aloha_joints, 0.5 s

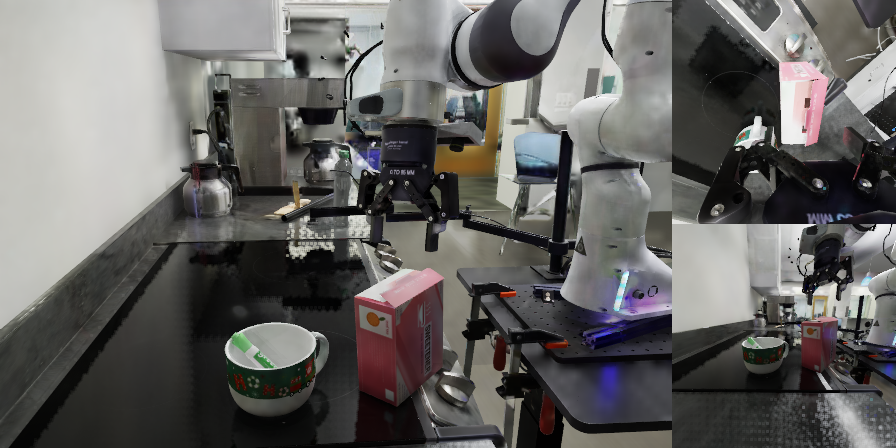R joints 4 -9 18 -143 17 141 -34, 443 206 204, 6 18 -98, -69 72 9, 88. Camera 581 823 424, -7 -96 -29, -100 7 0
[0.075, -0.152, 0.317, -2.491, 0.300, 2.465, -0.601, 1.00]

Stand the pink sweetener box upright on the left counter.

[0.072, -0.196, 0.322, -2.542, 0.304, 2.491, -0.606, 1.00]
